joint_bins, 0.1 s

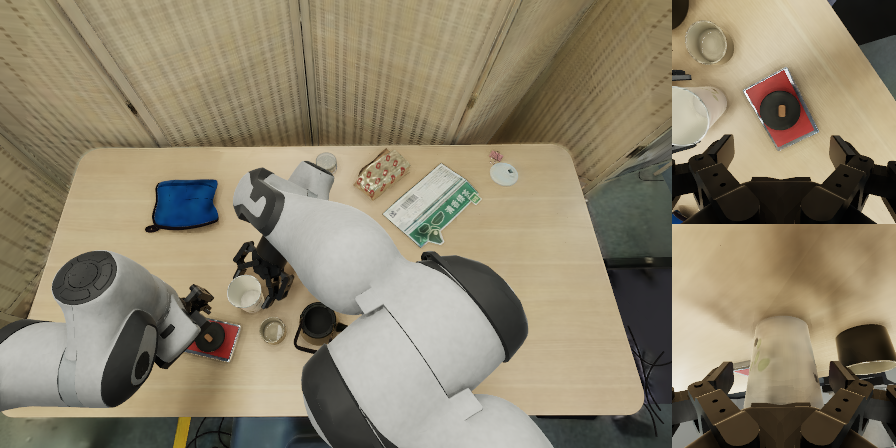R joints 38 43 -11 -100 57 107 -9, 424 164 49, -57 51 -64, -68 -73 2, 85. L joints -8 -23 11 -167 8 144 84, 332 260 152, 0 0 -100, -73 68 0, 85. Camera 189 -24 895, 43 -1 -90, -5 -100 -1

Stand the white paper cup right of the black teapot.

128 128 128 128 127 128 129 197 128 128 128 128 128 128 128 255
